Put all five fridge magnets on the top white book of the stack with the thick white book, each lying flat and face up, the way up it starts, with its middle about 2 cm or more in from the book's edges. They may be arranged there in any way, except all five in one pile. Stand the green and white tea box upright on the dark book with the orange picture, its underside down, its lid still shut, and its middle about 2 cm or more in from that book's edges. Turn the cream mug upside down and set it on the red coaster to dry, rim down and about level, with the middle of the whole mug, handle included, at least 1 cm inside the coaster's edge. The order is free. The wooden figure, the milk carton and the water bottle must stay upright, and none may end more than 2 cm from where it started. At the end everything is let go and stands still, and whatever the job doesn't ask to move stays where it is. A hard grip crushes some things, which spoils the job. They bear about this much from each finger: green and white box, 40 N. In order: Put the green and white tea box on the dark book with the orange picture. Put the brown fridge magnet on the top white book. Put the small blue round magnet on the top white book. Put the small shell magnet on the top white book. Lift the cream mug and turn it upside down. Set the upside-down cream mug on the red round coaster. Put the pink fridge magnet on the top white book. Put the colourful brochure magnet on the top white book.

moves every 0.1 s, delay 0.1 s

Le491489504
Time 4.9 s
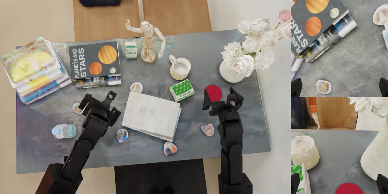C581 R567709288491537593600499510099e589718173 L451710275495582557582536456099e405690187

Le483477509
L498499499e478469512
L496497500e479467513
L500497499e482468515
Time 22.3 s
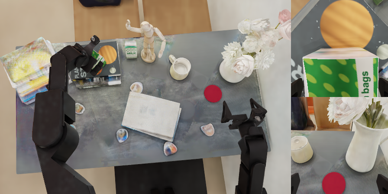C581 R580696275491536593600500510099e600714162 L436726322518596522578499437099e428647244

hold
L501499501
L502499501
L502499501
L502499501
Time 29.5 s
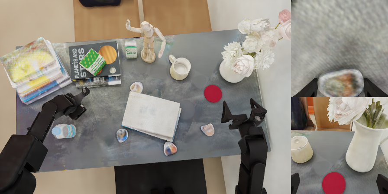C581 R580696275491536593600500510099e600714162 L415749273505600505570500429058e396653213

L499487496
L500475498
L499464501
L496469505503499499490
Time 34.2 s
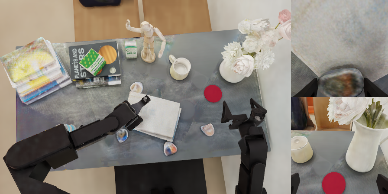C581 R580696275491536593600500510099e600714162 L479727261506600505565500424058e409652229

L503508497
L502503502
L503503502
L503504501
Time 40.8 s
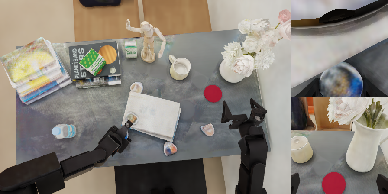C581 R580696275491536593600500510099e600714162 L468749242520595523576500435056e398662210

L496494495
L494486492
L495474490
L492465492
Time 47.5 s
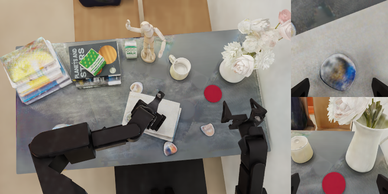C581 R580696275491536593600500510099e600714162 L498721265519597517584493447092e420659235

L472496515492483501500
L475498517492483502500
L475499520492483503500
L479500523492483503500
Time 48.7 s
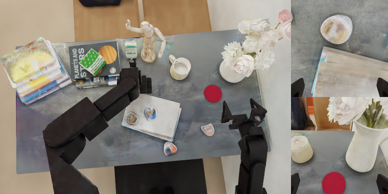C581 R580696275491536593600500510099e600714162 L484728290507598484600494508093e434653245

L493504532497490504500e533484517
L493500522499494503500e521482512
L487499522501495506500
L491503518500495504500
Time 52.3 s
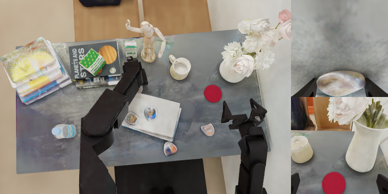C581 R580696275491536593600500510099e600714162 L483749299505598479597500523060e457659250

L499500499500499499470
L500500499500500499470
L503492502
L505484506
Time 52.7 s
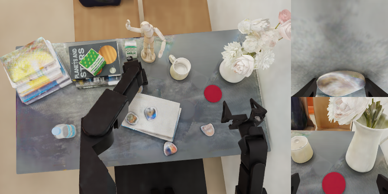C581 R580696275491536593600500510099e600714162 L483749299505598479597500524060e457658250

L507472510
L506461515
L505470512
L501485506
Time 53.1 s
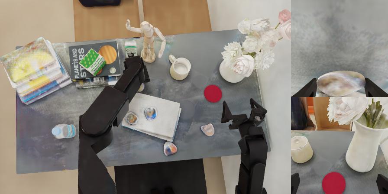C581 R580696275491536593600500510099e600714162 L486739302505598479597500523060e457655251

L497496501e499494501
L496497501e499495501
L494495503
L496493505
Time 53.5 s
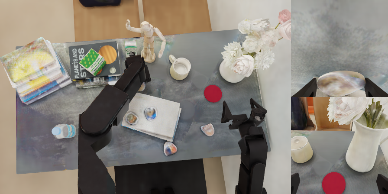C581 R580696275491536593600500510099e600714162 L486740301506597478597500523060e457653251

L496494504
L499496502
L501498501
hold
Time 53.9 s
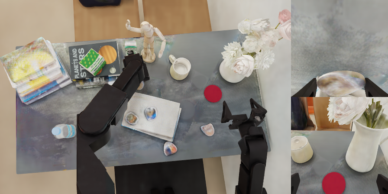C581 R580696275491536593600500510099e600714162 L485739302505598479597500524060e455652252

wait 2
L502488497500497499490
L503476494499495497490
L506464487500494493490
L507461481501491491490
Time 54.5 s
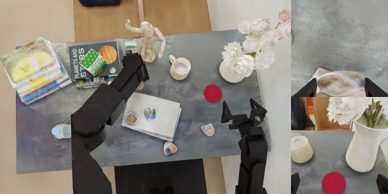C581 R580696275491536593600500510099e600714162 L484731300509597479595498532060e449649251

L508472469500496493490
L508485465499500496490
L510493472499502497490
L507501477499504500490
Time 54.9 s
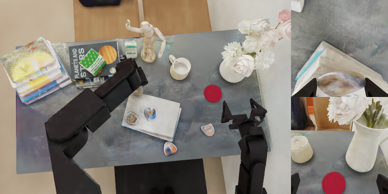C581 R580696275491536593600500510099e600714162 L485722291514597482592493538060e436646248

L503508476498504502490
L500510476498504503490
L498512478498504503490
L499511482498503502490
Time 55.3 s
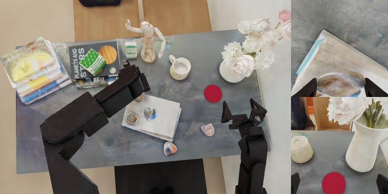C581 R580696275491536593600500510099e600714162 L485722284511598481594496534060e434646246

L499512486498502502490
L499514489
L498515491
L498515491498501501490
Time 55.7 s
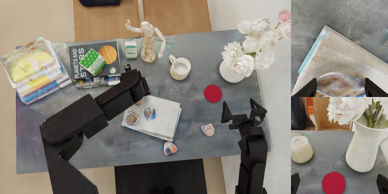C581 R580696275491536593600500510099e600714162 L486724282510598480594497533060e433647246

L498514492
L498513493499501502490
L498511494
L499508495
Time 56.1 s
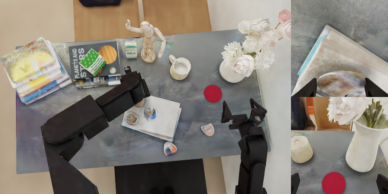C581 R580696275491536593600500510099e600714162 L485726281508598480595499532060e433649246

L500507495
L500507495
L500506496
L500503498
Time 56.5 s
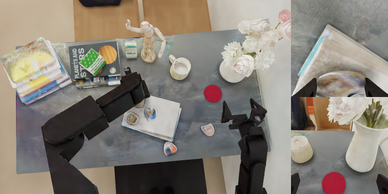C581 R580696275491536593600500510099e600714162 L485728280508597479595499532060e433649246

L501501500500500500515
L501501500500500500515
L500501500500500500513
hold
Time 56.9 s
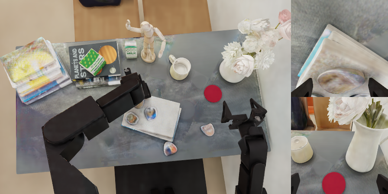C581 R580696275491536593600500510099e600714162 L485728280508597479595500532073e433650246

hold
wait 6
R492505505499497499500 L500490500
R485510509498495499500 L500481501
R478515515497493499500 L501472503
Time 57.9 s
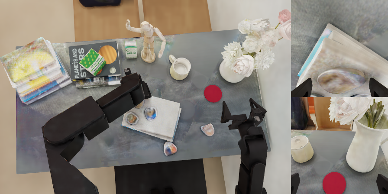C581 R578697275489537592599499513099e600714164 L485727279508597478595500532073e433648246

R473518521497492499500 L499465506
R477517519497494499500 L497471504
R478518518497494499500 L497479501
R475520519496493499500 L498483499
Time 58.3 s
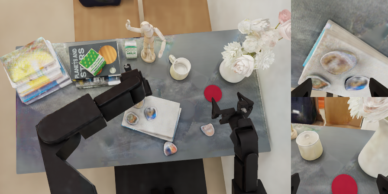C581 R569704282480541589597498523099e600715171 L485718280507598480595500531073e432643246

R474520521496493499500 L499483499
R473519521497493499500 L499487501
R472520521496492499500 L499492500
R472520520496492500500 L498495499
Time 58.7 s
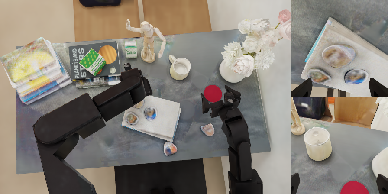C581 R559711289472546584594497533099e599715180 L485715280507598480595500531073e432641247

R473519522496492500500 L498495499
R471521522495492500500 L498495500
R472520522495492501500 L498495500
R476517520496494501500 L498495501
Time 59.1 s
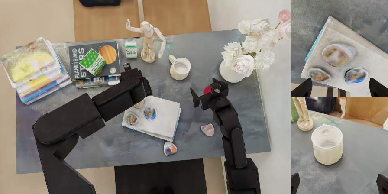C581 R550717297464550579590497543099e597715189 L485714280507598480595500531073e432641246

R483516517497496501500 L499497500
R485513514498497501500
R487511511
R487507510499498501500
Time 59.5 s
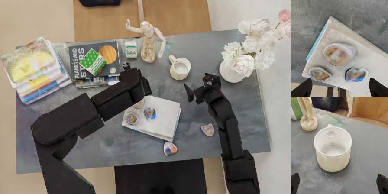C581 R546722302461552576588499547099e596714195 L485714280507598480595499531073e431640246

R489504506
R492503506
R492504506
R490504507
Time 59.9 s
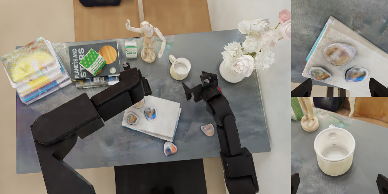C581 R544724304460552575588499548099e595714198 L485713280507598480595499531073e431640246

R491503508
R491504508
R492503506
R493502503
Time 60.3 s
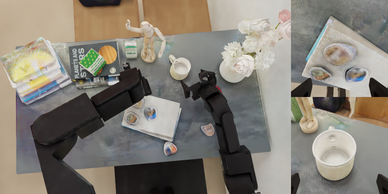C581 R543725306459552575588500548099e594713199 L485713280507598480595499531073e431640246

R493500502
R494499502
R494499502
R495499501
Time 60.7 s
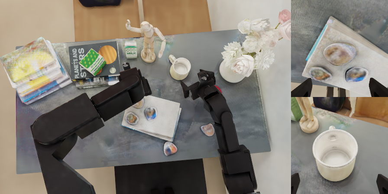C581 R542725307459552575588500548099e593713200 L485713280507598480595499531073e431640246

R498500500
hold
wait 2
R498502503
R496503505
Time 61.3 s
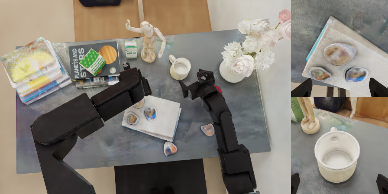C581 R542725307459551575588500548099e592713201 L485713280507598480595499531073e431640246

R495503505
R496503505
R496504505
R496504506
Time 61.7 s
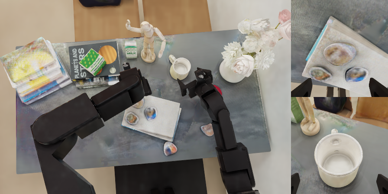C581 R540726309459551575588500548099e591713202 L485713280507598480595499531073e431640246

R496503504
R497503505
R498504505
R497504506
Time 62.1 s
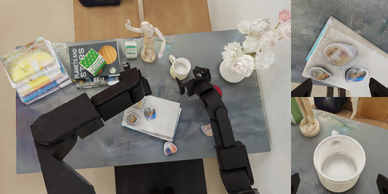C581 R538728311459551575587500548099e590713204 L485713280507598480595499531073e431640246

R497504506
R497505506
R497505505
R497505505
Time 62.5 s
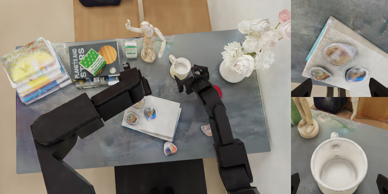C581 R537729313459551575588500548099e589712206 L485713280507598480595499531073e431640246

R497504505
R497504506
R497504506
R497505506
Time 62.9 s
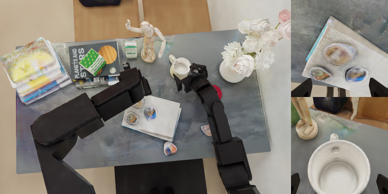C581 R536731316459551575587500548099e588712208 L485713280507598480595499531073e431640246

R498504504
R498503504
R498504504
R497504506
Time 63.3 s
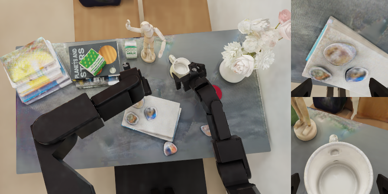C581 R535732317458551575587500548099e587711210 L485713280507598480595499531073e431640246

R497504506
R497504506
R497505505
R497505505
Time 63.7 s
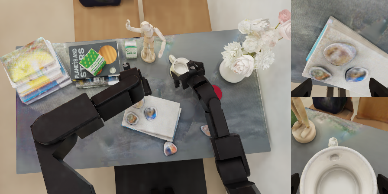C581 R534733320458551575587500548099e586710212 L485713280507598480595499531073e431640246

R498503503499500499460
R500501501499500499460
R500499500500500500460
R500499500500500500460
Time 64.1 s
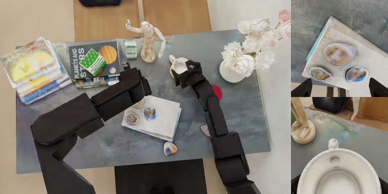C581 R533734320459552575587500549083e585710213 L485713280507598480595499531073e431640246

R501499500500500500460
R501499500500500500460
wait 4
R501488500 L503499500503500497500
R501478500 L505499499506500494500
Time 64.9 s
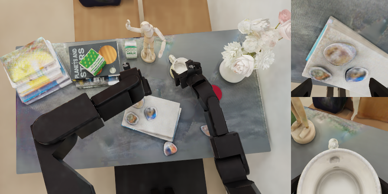C581 R533734320459554574587499549083e585710213 L485713281507598482595499531073e429641245

R502474498503500504490 L510498495509501489500
R503470497506501509490 L514501491510501487500
R510472490506502513490 L517500489511501486527
R514475483506502517490 L519497491512502485527
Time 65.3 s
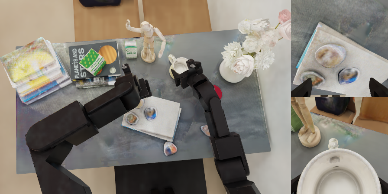C581 R532726318454548574587507549083e586711210 L488712280522598498593480529084e422649240

R518478478506502518490 L519496491513502485516
R522477478506503518490 L518497492513501485500
R524476479507504518490 L520497490512501485500
R522475478507503519490 L518496491513501486500
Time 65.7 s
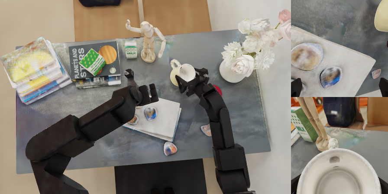C581 R537722308444531577583529548083e587715198 L496710278541590516587456521099e416662231

R521477477506503518490 L519495491513501485500
R522479477506503518490 L517495492513500486500
R520478477507503519490 L517496493513500487500
R519480478506503518490 L517495493513500487500
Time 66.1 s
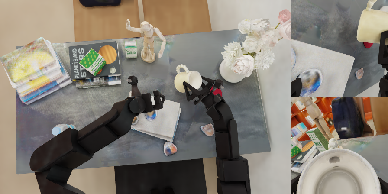C581 R543715299440511579573548549083e589718186 L504707276559575532577436508099e414673221

R518481478506503518490 L517495492513499486500
R516480477506503518490 L517496492513499486500
R514481477505502519490 L518497491512499487500
R514480478506503520490 L519496492513499488500
